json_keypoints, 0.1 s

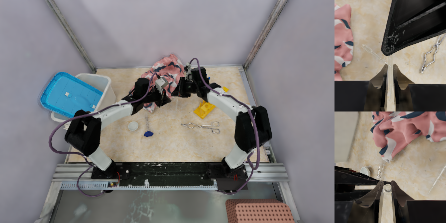R 386 -40 173, 47 70 -55, 27 -70 -66, 10. L 363 -11 151, 40 -83 -38, -85 -49 18, 6. Camera -107 -23 859, 48 3 -87, 0 -100 -3
{"right": {"points": [329.7, -123.1, 238.5, 381.6, -29.0, 183.0, 389.7, -50.2, 162.9]}, "left": {"points": [315.7, 89.3, 196.8, 351.8, -17.4, 153.2, 374.4, -4.4, 148.4]}}

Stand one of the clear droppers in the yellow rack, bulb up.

{"right": {"points": [329.5, -127.7, 238.0, 383.9, -38.3, 178.3, 389.0, -52.5, 165.2]}, "left": {"points": [311.4, 96.6, 199.0, 339.6, -13.9, 155.7, 377.4, 7.9, 147.4]}}
